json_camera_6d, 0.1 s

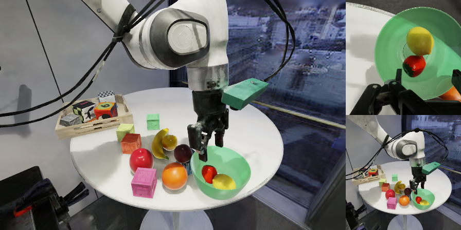R 100 95 419, 13 93 34, -69 33 -64, 73. Camera 400, -1 -88 -48
{"arm": {"position": [0.100, 0.095, 0.419], "rotation": [0.708, 0.155, -0.689, -0.694, 0.330, -0.640], "gripper": 0.073}}

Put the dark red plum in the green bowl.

{"arm": {"position": [0.062, 0.075, 0.432], "rotation": [0.775, 0.223, -0.591, -0.629, 0.363, -0.688], "gripper": 0.077}}
